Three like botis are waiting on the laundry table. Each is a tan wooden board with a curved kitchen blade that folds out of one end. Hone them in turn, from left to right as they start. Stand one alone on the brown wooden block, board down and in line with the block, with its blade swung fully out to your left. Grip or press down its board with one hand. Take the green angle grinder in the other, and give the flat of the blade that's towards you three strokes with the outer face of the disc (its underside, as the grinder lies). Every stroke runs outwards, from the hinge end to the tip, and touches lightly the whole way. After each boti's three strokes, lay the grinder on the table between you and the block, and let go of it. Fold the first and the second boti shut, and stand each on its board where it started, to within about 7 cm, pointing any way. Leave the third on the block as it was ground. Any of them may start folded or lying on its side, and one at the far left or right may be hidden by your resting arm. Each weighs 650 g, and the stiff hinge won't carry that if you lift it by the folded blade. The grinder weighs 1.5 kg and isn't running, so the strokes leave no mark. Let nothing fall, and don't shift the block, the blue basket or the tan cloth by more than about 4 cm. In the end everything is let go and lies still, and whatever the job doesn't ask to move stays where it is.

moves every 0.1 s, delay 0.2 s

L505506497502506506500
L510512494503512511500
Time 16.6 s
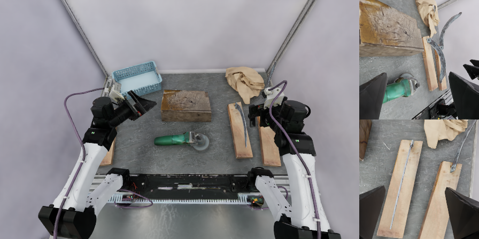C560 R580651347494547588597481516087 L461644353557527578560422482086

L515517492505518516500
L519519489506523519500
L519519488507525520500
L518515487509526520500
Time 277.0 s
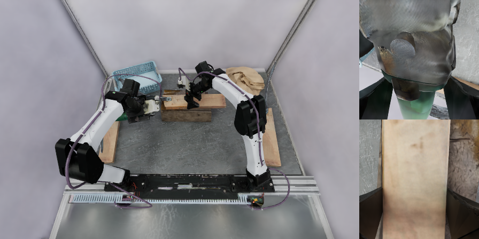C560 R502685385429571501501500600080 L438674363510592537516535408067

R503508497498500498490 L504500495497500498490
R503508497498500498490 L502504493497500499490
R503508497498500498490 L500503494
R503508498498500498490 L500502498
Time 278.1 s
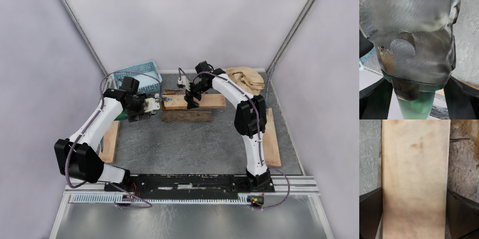C560 R502685385429571501501500600080 L440674362512593534517531407067

R503508497498500498490 L494489522507498500490
R503508497498500498490 L491486518508498501490
R503508497498500498490 L482485512506499504490
R503508497498500498490 L473483509505501506490
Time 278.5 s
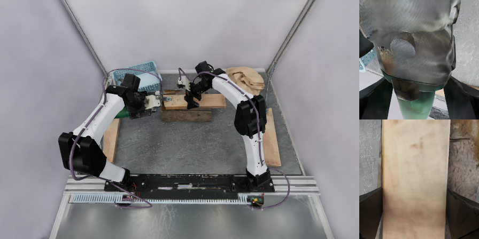C560 R502685385429571501501500600080 L439674366512593535518532407067

R503508497498500498490 L465477508505502508490
R503508497 L458473507505501510490
R503508497 L455467506506501512490
R503508497 L455464505506502513490
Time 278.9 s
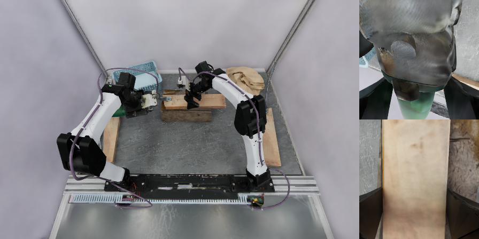C560 R502685386429571501502501600080 L433672367510593534517533407067

R503508497 L456457504506503514490
R503508497499499497490 L456452503506503514490
R503508497499498497490 L458446502506503514490
R503508497499498497490 L461445502506503513490
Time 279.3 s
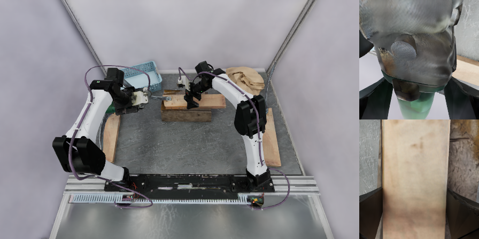C560 R502685386429571501503501600080 L422664368504593536514535408067

R503508497499498498490 L465446502506504511490
R503508498500498498490 L469448503506505509490
R503508497500498498490 L473450503505505508490
R504508497500497498490 L476449502505505507490
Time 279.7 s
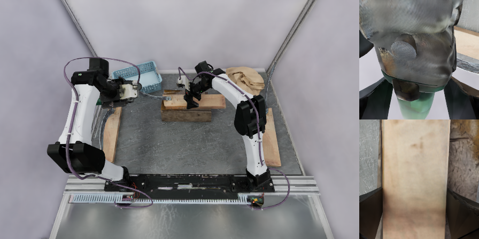C560 R502685386429571502504502600080 L412648368498591542510542410067

R504508497500497498490 L482448505507505506490
R504508497500497498490 L485447509509505506490
R504508496500497498490 L491464497506505505490
R504508496500497498490 L495481485503504504490
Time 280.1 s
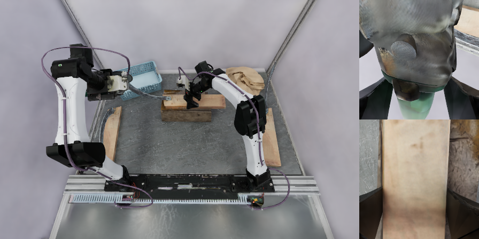C560 R502685386429571502504502600080 L406632368495589546507547412067

R504508496500497498490 L501509482501502502490
R504508496500497498490 L505526480501500501490
R504508497500497498490 L506522485503500501490
R504508497499497498490 L507520494506498501490
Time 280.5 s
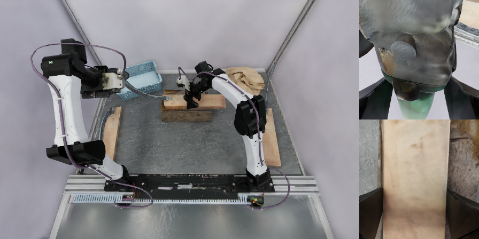C560 R502685386429571502504501600080 L406634364495590543506544410067

R504508497499498498490 L508517507508497501490
R503508497 L510523512508497501490
R503507497 L515530510505497500490
R503507497 L517533509504496499490
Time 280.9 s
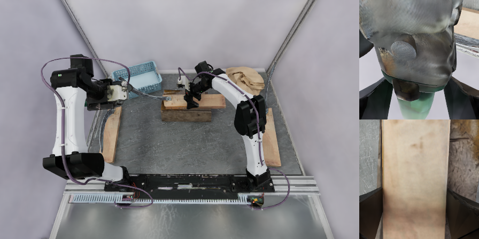C560 R502685386429571501503501600080 L409644359497592540509540409067

R503507497 L518530507505496499490
R503507497 L520527506505496498490
R503507497 L523525505506496497490
R503507497 L524525505506496496490
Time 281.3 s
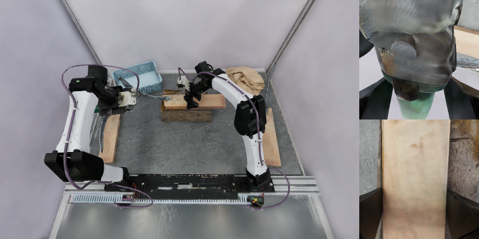C560 R502685386429571501503501600080 L416657359500594535512534407067

R503507497 L529524505505496494490
R503507497 L531523504504496493490
R503507497 L531519505504496493490
R503507497 L525514505504497494490
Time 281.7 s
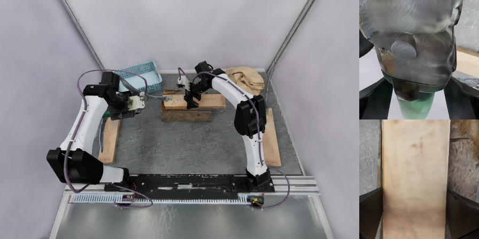C560 R502685386429571501503501600080 L425666359504594534517533407067

R503507497 L522511505503499495490
R503507497 L518510504502500497490
R503507497 L517511504
R503507497 L517513503500501498490
